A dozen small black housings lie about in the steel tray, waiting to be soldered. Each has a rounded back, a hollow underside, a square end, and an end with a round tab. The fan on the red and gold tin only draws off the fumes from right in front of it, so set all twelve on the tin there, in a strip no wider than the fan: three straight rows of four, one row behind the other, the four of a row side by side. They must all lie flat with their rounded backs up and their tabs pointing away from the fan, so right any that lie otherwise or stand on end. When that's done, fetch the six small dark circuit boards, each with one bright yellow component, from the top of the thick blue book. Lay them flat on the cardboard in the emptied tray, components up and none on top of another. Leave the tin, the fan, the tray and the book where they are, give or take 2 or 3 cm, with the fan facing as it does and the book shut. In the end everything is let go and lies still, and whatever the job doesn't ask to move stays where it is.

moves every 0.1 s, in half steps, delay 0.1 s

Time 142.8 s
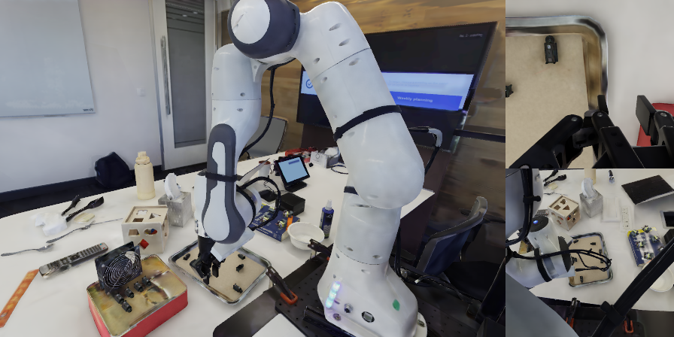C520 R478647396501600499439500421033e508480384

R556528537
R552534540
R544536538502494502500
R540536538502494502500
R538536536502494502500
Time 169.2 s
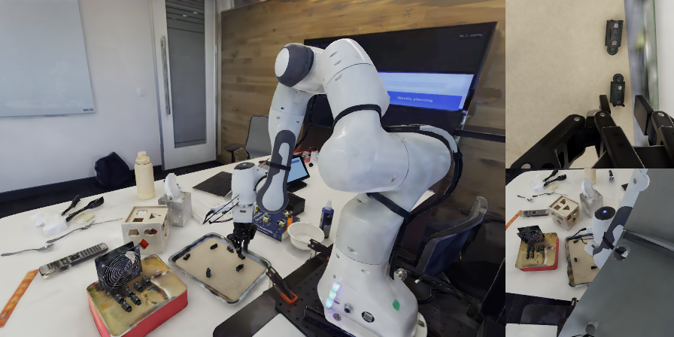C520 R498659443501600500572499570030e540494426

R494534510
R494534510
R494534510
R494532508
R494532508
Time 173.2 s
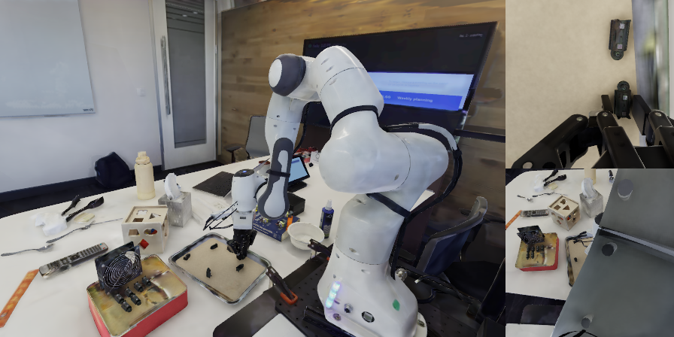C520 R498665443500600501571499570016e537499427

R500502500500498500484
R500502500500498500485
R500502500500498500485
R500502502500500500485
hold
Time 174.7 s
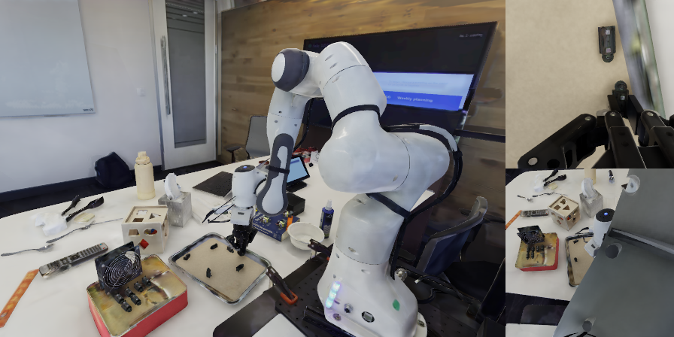C520 R498660444500600500588500548014e537495426

R495488488500652498490
R483476481500628500490
R471462473502600500490
R456448462502578502490
R448442456504568502490
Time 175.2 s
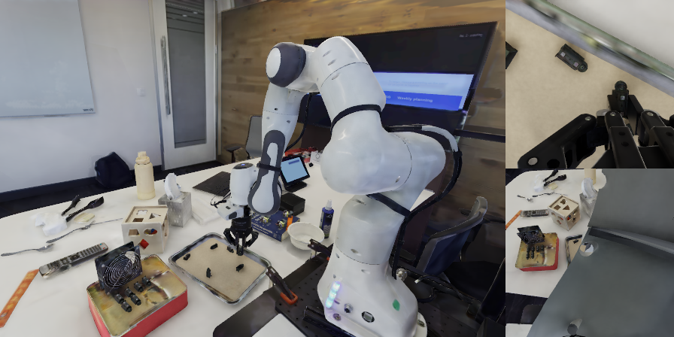C520 R495657441501600499597499476014e532492421

R439442447502564502490
R435446441502562500490
R431452437502562500490
R431458435502562500490
R431464433500562500490
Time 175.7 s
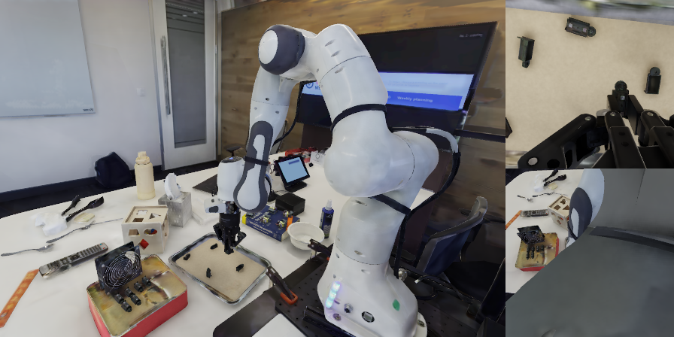C520 R484650431501600500581499442014e526485412

R431466433500560500490
R431470435500560500490
R433472437500560498490
R431474435502562498490
R431474435502562498490
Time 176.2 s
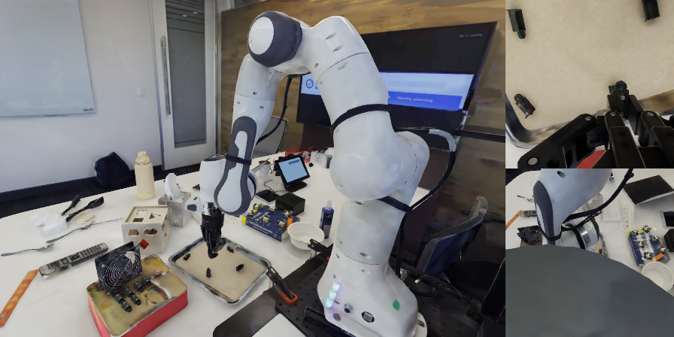C520 R471646419500600499556500417014e518482403

R429476435502562498490
R431478439502560498490
R429482445502560498490
R428484449502560496490
R426486451502562496490
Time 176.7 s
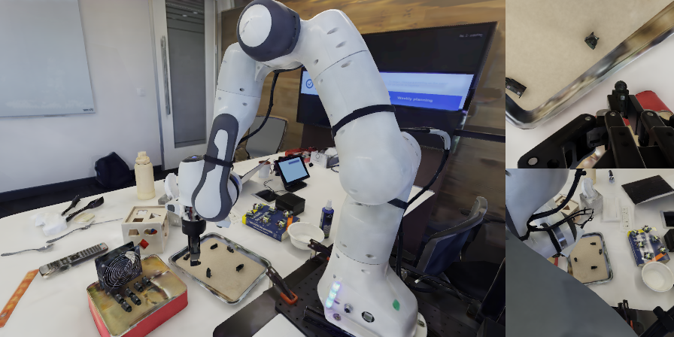C520 R458643406499600499523499403014e512481392

R424488450502562496490
R424492450502560498490
R423494448502560498490
R423500448502560498490
R426504449502562496490
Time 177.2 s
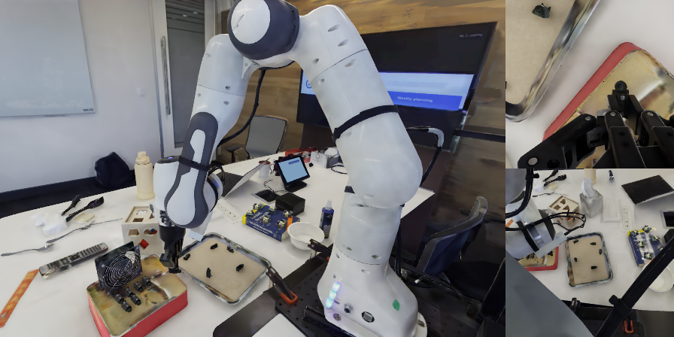C520 R445640394499600499488499401014e506481383

R428510453500562496490
R430516455500562498490
R436522463500560498490
R444528469502560498490
R459526480502544496490
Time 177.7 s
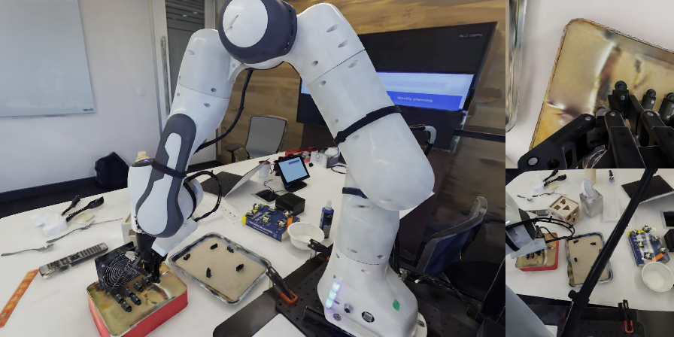C520 R435640385499600499454499411014e501483374

R469534489502532496490
R478538497500522498490
R484540503500518498490
R486540505500512498490
R484538505500510500490
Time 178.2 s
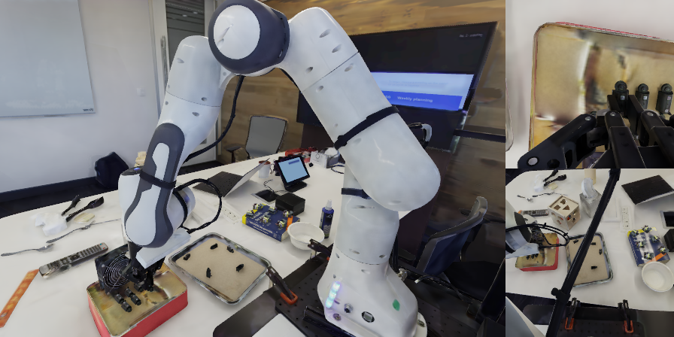C520 R433645384500600499443500418014e498487371

R482534503500508500490
R480530503500506502490
R478528503500506502490
R476524501502506502490
R476522501502506502490
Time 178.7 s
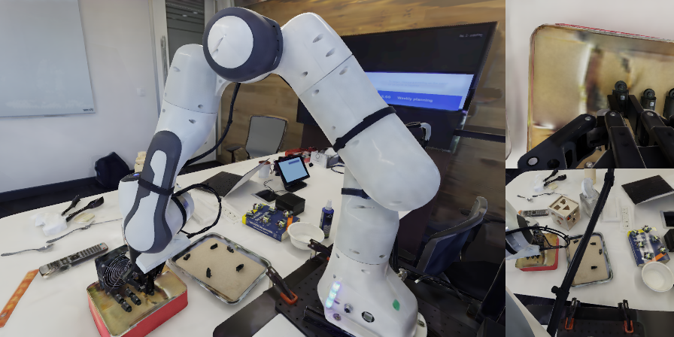C520 R433648384501600499443500418014e496489372

R476520501502506502490
R480516501502506502490
R482514501502506502490
R484512503502506502490
R484512503502506502490
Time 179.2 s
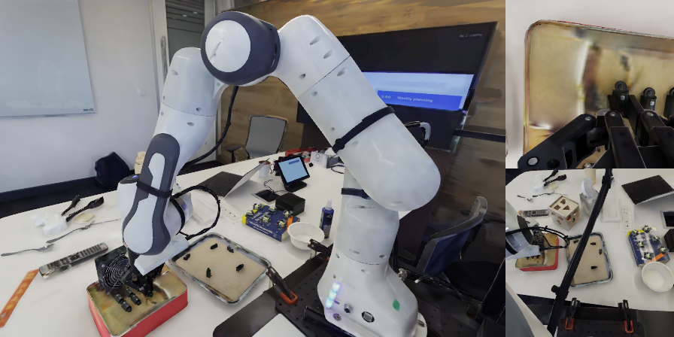C520 R432649384501600499442500418014e495491371

R486512501
R488510499
R494506500
hold
hold
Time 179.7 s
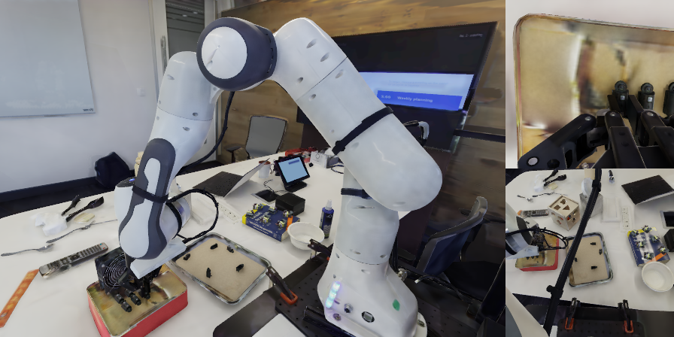C520 R430651384500600500441500420014e493493370

R502496502
R502496500
R502496498
R502496498
R502496498
R502496498
R502496498
R502496498
R502496498
R502496498
R502496498
R502496498
R502498498
R504498498
R504500498
R504500498
R504500498498500500514
R504500498498500500506
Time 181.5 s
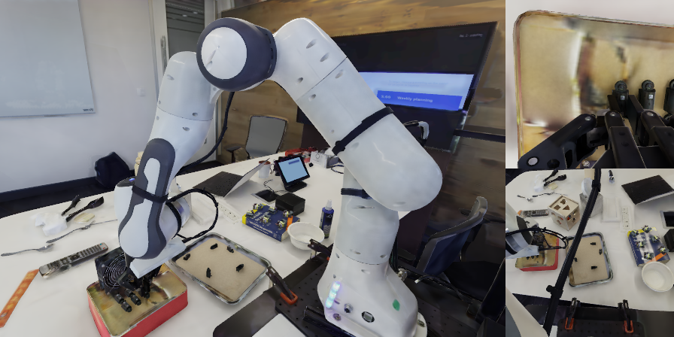C520 R430651384500600500440500420014e494493370

R504498500498500500506
hold
hold
hold
hold
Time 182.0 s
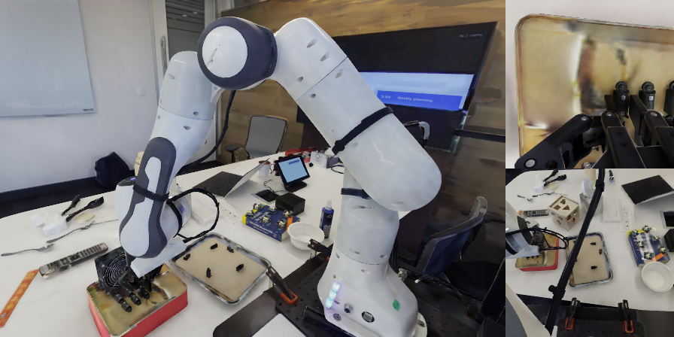C520 R430651384500600499440500420020e494492371

hold
hold
hold
hold
R500492500
R500480500
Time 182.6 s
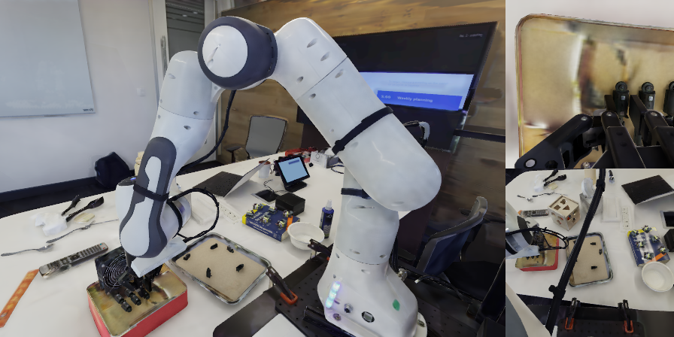C520 R430651384500600499440499420020e494491371

R500458502500496500500
R502438502500492500500
R509442518500476498500
R518452533500462496500
R524470551500452496507
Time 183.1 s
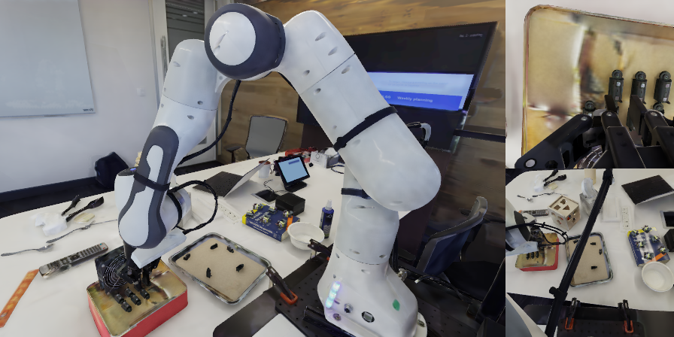C520 R429643385498600499448499414020e497487373

R529486565502448496507
R529498569502446496500
R527504569502444496500
R525506565500444496500
R523508565500444496500
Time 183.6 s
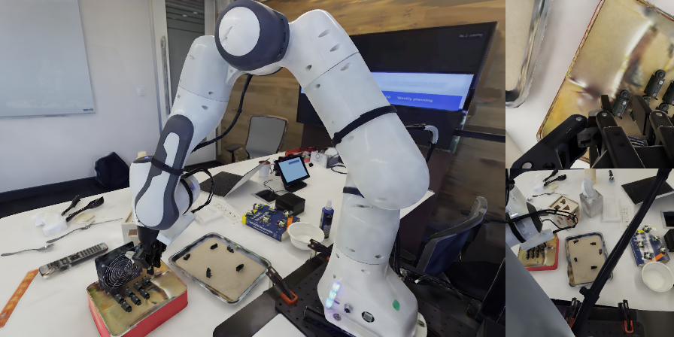C520 R434641398499600500479499402027e502485382

R521512565500444496500
R519516567500444496500
R517520565502442496500
R513526567502442498500
R509532568500444498500
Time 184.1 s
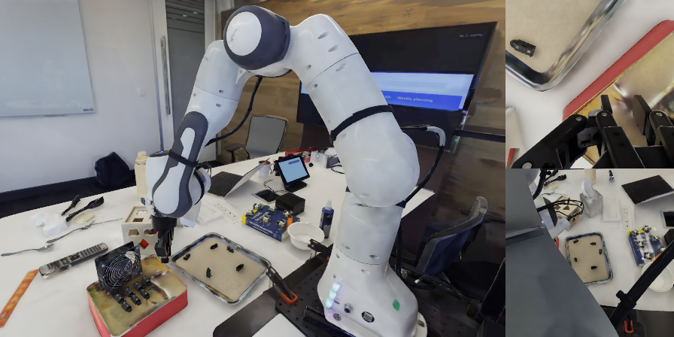C520 R440641411499600500515500401027e506486392

R505536568500444498500
R503540570500444498500
R503542570500444498500
R503546570500444496500
R501548568500444496500
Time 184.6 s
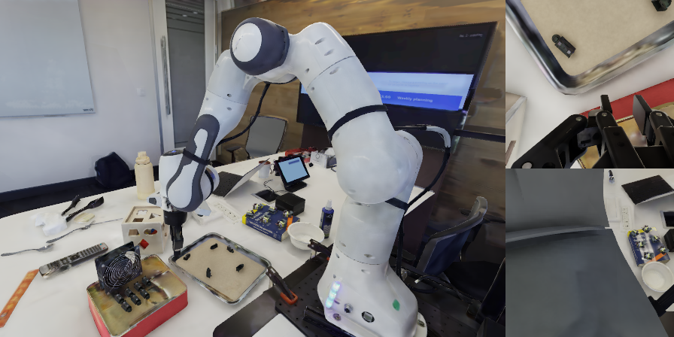C520 R444645423499600499549500413027e510489401

R499550566502444498500
R497552560502446498500
R494544542500460498500
R492544534500462498500
R491542530500462498500
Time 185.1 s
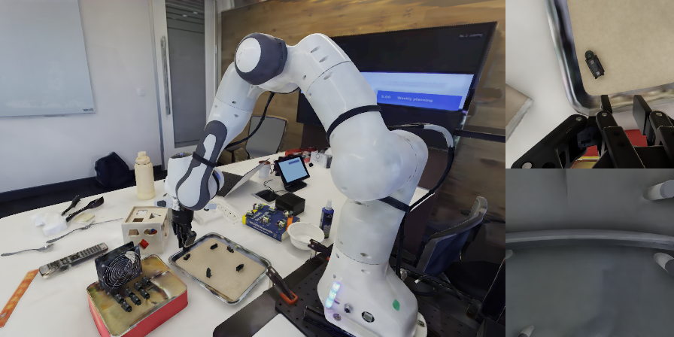C520 R446650432499600499573500431027e512494409

R491540528502464498500
R491540526502466498500
R493538522502466496500
R491538520500466496500
R491534518500474498500
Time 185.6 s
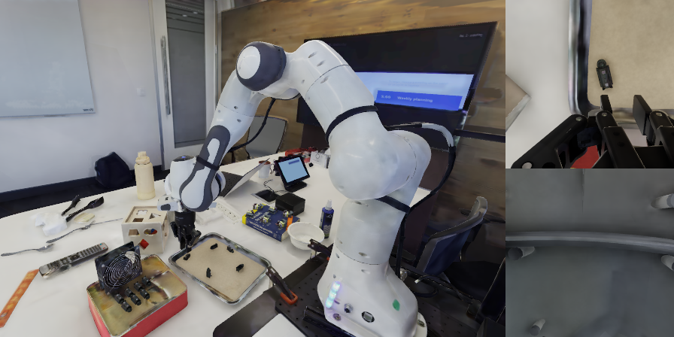C520 R447653435500600500586500449027e513498412

R491534518500468498500
R493536518502462498500
R493534514502466498500
R491530512502478498500
R490526508500488498500
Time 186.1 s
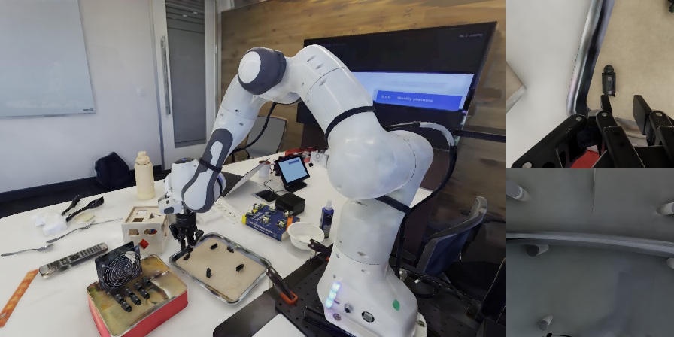C520 R447655437499600500594501466027e514500415

R490522508500494498500
R490520508
R492520508
R492520506
R494516504
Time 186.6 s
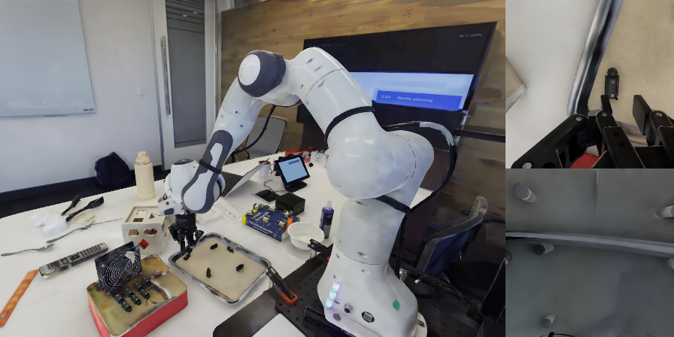C520 R446657438500600500595500469027e514502416

R496510502
hold
hold
R502494498
R502494498
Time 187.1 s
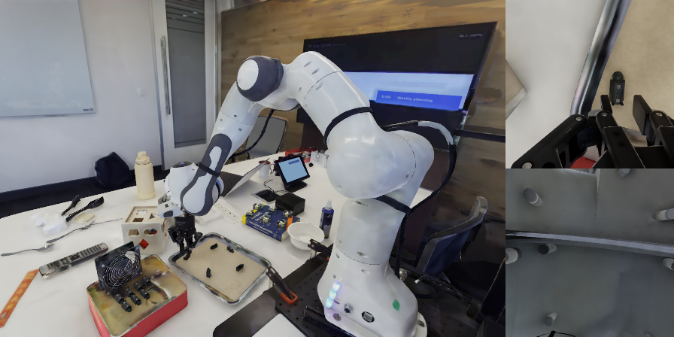C520 R445659438500600499595500469027e514505417

R504494498
R504496498
R504496500
R504496498
R504496498
R504496498
R504496498
R504496498
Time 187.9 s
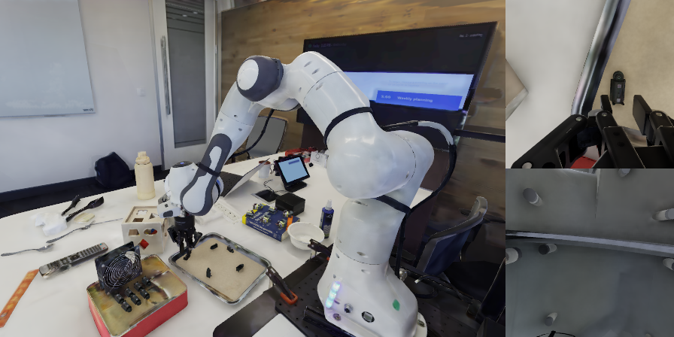C520 R445659438500600500595500469027e514504417

R504496498
R504496498
R504496498
hold
hold
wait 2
